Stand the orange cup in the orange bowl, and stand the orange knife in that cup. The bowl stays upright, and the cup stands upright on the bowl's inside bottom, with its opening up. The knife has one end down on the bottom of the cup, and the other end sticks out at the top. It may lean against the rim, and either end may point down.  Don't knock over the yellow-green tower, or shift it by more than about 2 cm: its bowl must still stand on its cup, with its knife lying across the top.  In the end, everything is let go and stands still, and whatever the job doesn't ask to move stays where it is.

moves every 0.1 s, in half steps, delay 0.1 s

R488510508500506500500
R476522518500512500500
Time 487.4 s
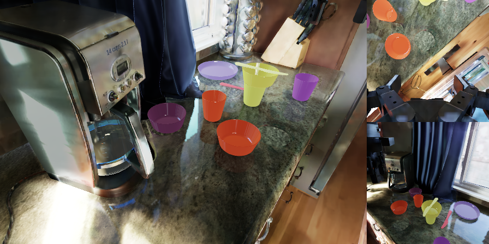C537 R574527365499600500599501513085

R449548539500526500500
R425572557500538500500
R401598575498550498500
R383616588498560498500
R373626594498564498500
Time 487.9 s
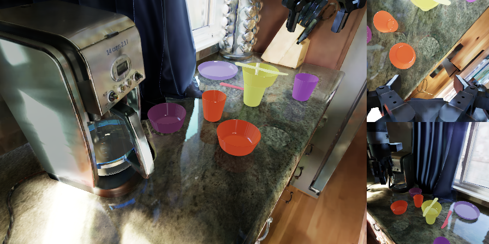C537 R564535373498600501600502495085

R367634598498568498500
R365636600498568498500
R363638600498570498500
R363638600498568498500
R365640600498568498500
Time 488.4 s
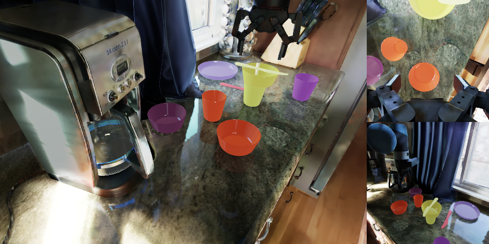C537 R544554389500600501592501460085

R375640592498562498500
R385638584498558500500
R415620563498544500500
R439600543500530500500
R464570524500518500500
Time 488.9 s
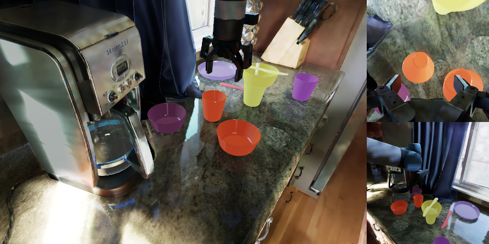C537 R527574401500600500576500435085

R480544512500510500500
R490524506
R496514502
R498510498
R500508498
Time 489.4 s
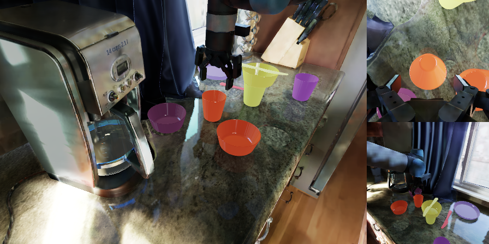C537 R524578403500600500574500432085

R500506498
R500504498
R502502498
R502502498
hold
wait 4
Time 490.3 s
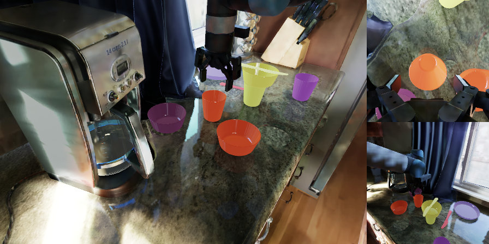C537 R524579403500600500573500432085

hold
R500510500
R500524498
R500542498
R500558498
R500564500
R500566500
R498558500
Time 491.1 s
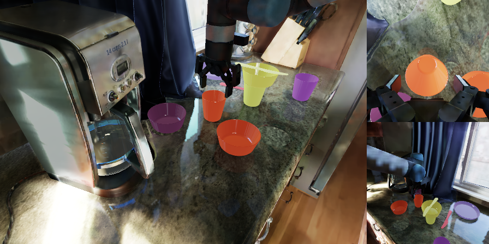C537 R525586403500600500574500432085

R498548500
R498534500
R498522500
R498512500500500500465
R498506500500500500465
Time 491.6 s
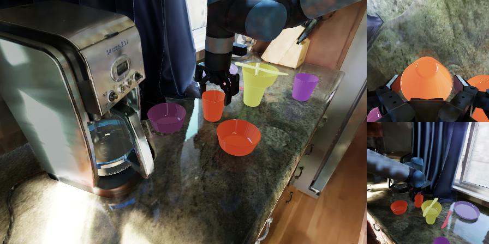C537 R525592403500600500574500432085

R500502500500500500465
hold
R500500500500500500475
R500500500500500498477
R500498500500500498477
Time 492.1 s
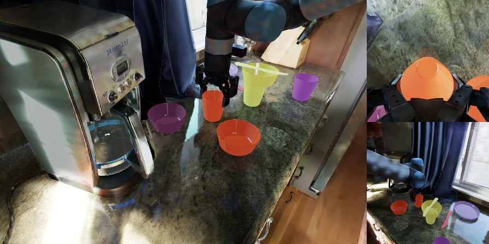C537 R525592402500600500574500432073

R500484500500500500477
R500468502
R502430494500504500490
R506392486500506500490
R521372448500520500490
R535364414502532502490
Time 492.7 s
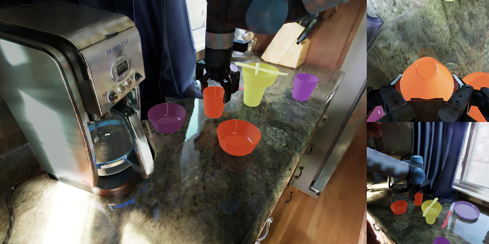C537 R525585401501600499572498431073

R550386373502548502490
R562414345502558502490
R568452335502562502490
R568482335502562500490
R554508371500548500490
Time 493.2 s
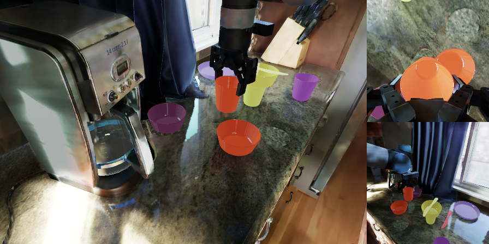C537 R533572381501600499551499414073

R539526405500534500490
R523524444500520500490
R514518470500512502490
R506508484
R504502492
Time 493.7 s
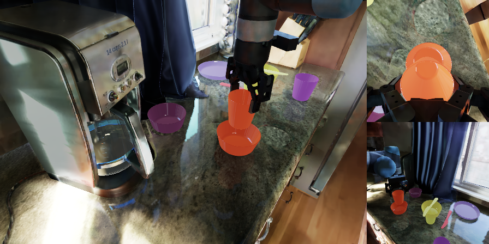C537 R538575369501600499538499408073

hold
hold
hold
hold
hold
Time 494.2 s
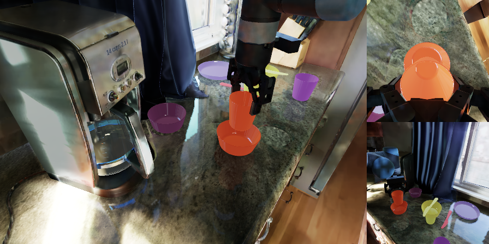C537 R538575369500600499538499407073

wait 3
R498518502
R498534502
R498560500
R498580500
R498586498
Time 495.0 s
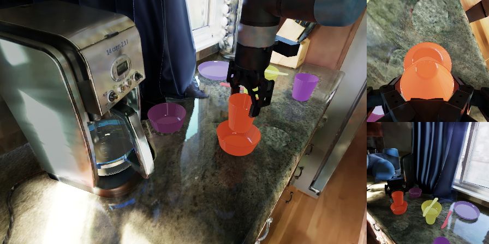C537 R538579369500600500538500407073

R498584498
R500570498
R500554498
R500538498
R500528498
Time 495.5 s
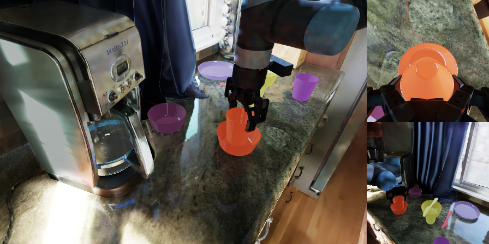C537 R538589369500600500537500407073

R500518498500498498514
R500512498500498498512
R500508498500498498512
R500506498500498498512
R500506498500500500512
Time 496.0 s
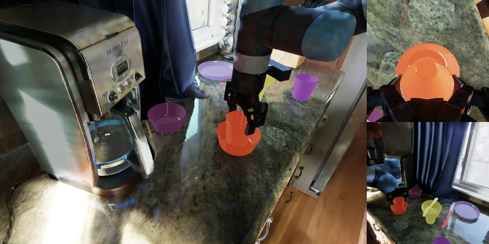C537 R538591369500600500538500407085

R500504498
hold
hold
hold
hold
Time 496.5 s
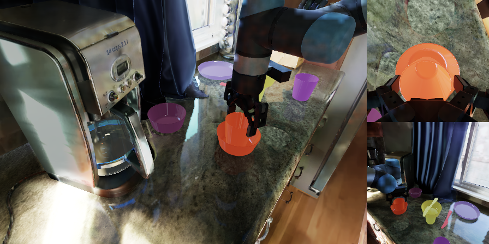C537 R538591369500600500538500407085

hold
R500482500
R500464500
R502422518500504498500
R503382538502510498500
R509370588502524496500
R514370634504538494500
R520386674504550492492
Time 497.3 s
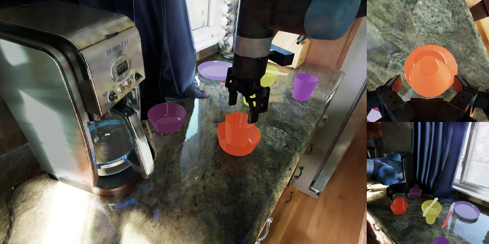C537 R539579374502600499532499405085

R525402700504558490492
R527418716504562488486
R529428724502564488486
R531434728502566488486
R531438730500566488488
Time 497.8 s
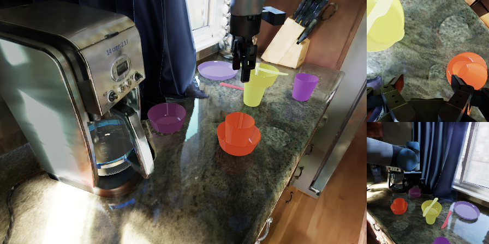C537 R542566405507600499502499400073

R531444730500566486486
R531450732498566486488
R531482728498566486486
R531514724498564488488
R529574690498556490487
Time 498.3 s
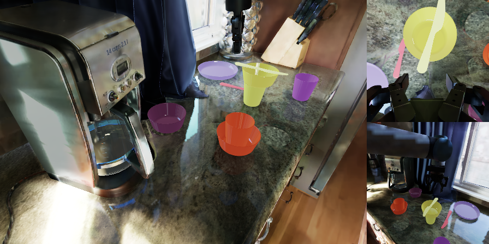C537 R546560439513599495468499405059

R524624658498546492488
R520662610498532494489
R513682572498520496491
R509662542500512498495
R506638522
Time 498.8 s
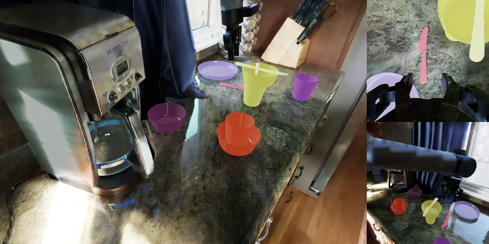C537 R548581458515598491450499413046

R506594512
R504558506
R504532504
R504516502
R504508502
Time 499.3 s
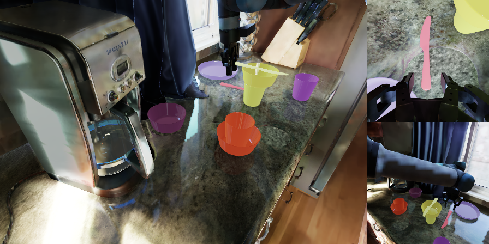C537 R548592459515598491449500414045

R504504502
hold
hold
hold
hold
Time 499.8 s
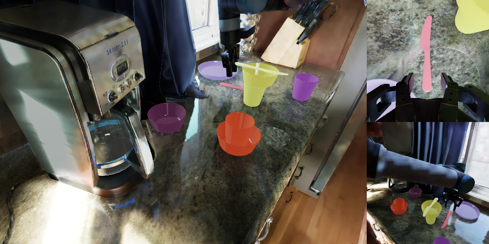C537 R549593459515598491449500414045

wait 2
R500510500
R500524500
R500544502
R500562502
R500564502500498500491
R500562500500498500491
R500548500500498500489
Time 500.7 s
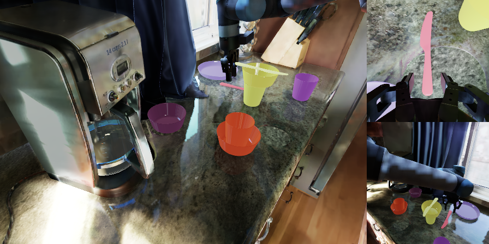C537 R549600459515598491449500414045

R500538498
R500528498500500500494
R500520498
R500514500
R500512500
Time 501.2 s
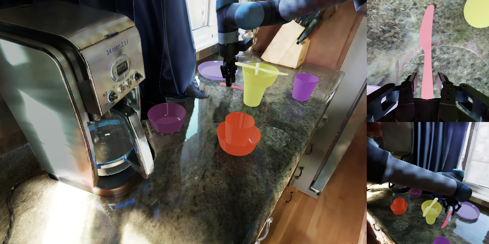C537 R549604459515598491449500414033

R500508500
R500506500
R500504498
R500504498
hold
R500504500500500500467
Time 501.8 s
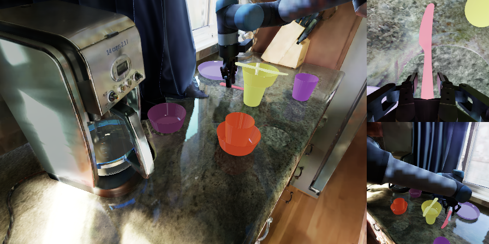C537 R549605459515598491449500414033

R500502500500500500467
R500502500500500500467
hold
R500500500500500500478
R500500500500500500483
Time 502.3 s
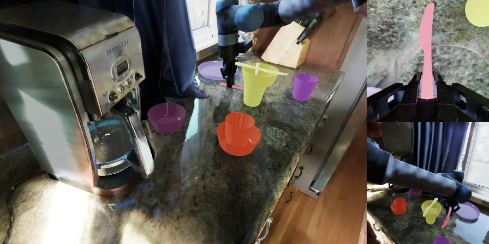C537 R549605459515598491449500414017

R500500500500500500483
R500484500500500500483
R500466500
R494424510502502506490
R488384522506506512490
R479344544514514522490
R471316560522520532490
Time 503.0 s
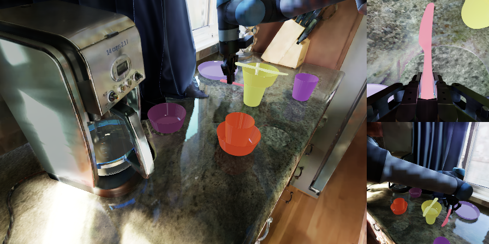C537 R548598460513599491448499415017

R465298574529524538490
R461288581533528542490
R459280573537532545490
R459274563541536547490
R460282515547544549490
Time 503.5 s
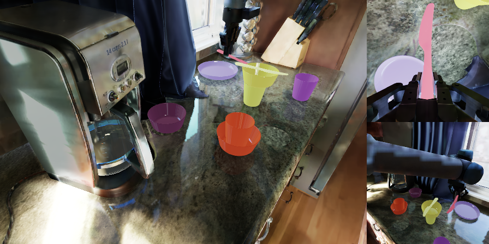C537 R543569471492600506436500423017

R464290469553550549490
R471330404553554545490
R480370356551554541490
R487412318546552533490
R493442296542550527490
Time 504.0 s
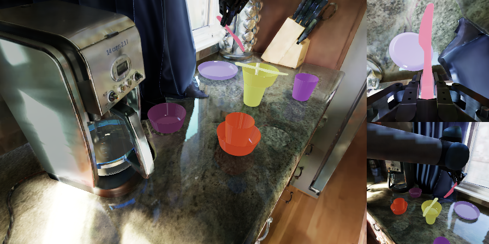C537 R538545461476591535418501443017

R497462286538548523490
R501474280538546519490
R503480280538546517490
R505482278538546515490
R505484278538546513490
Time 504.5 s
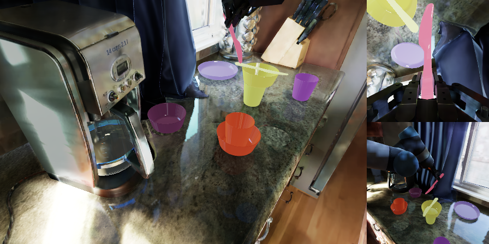C537 R538541429479579558406501465017

R507486278538546513490
R507494280540544511490
R507502280540544509490
R507526300536540507490
R507548318534536506490
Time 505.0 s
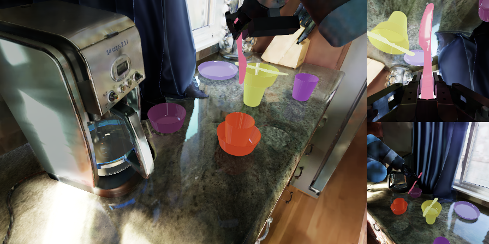C537 R538541396492565575401501489017

R506556366526526504490
R505560410518518502490
R503544448512510502490
R502530472506504502490
R500516486
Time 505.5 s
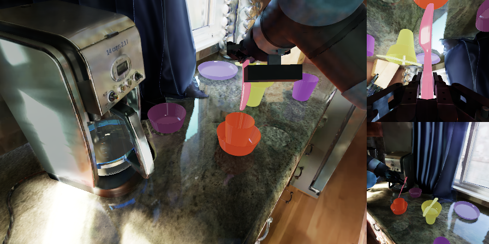C537 R539549380501557582400501500017

R500506492
R500502496
hold
hold
hold
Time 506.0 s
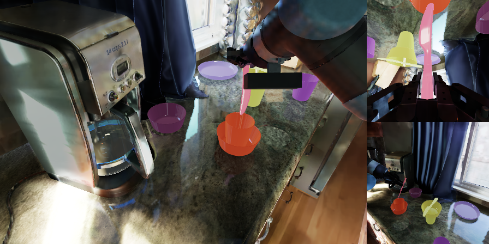C537 R539551379500556583400500500017

hold
R500514498
R500530496
R500556492
R500576488
R500596488
R500610490
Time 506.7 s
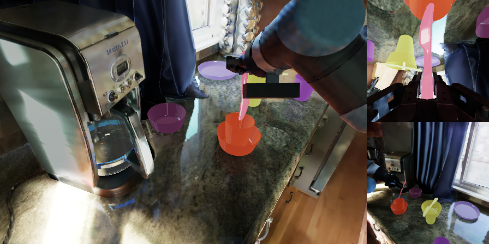C537 R539557378500556583400500500017

R500608492
R500602496
R500582498
R500564498
R500544500
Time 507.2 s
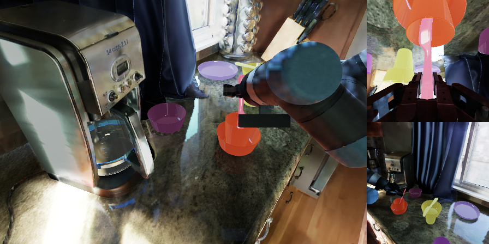C537 R539572377500556583400500500017

R500532500
R500520500
R500512500
R500506500
R500504500
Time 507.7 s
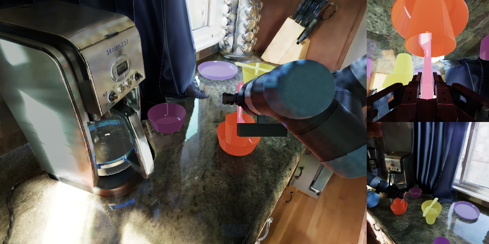C537 R539575377500556583400500500017

R500502500500500498533
R500502500500500500533
R500502500500500500533
R500500498500500500533
R500492492500500500528
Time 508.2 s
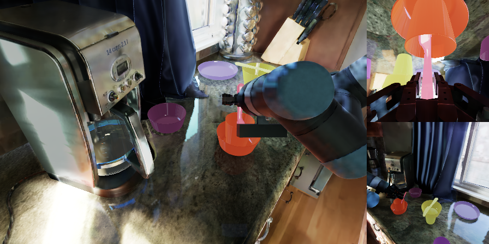C537 R539576377500556583400500500038

R500484484500500500513
R500460464
R499436448
R499414438
R499398434
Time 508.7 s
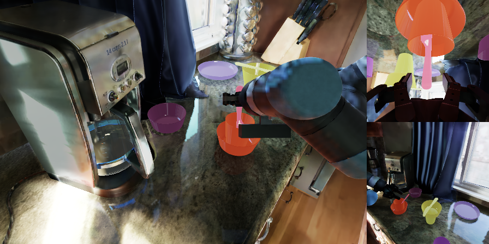C537 R539572372501556583400501500050

R499406444
R499418456
R500442472
R498462484
R498476492
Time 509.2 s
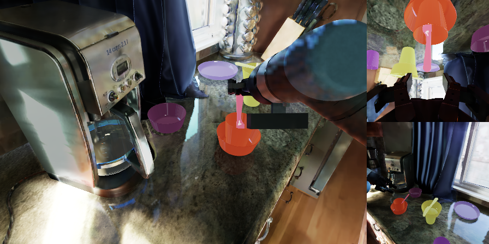C537 R539561365501556583400501500050

R498484496
R498488498
R498490500
R498492500
R498494500
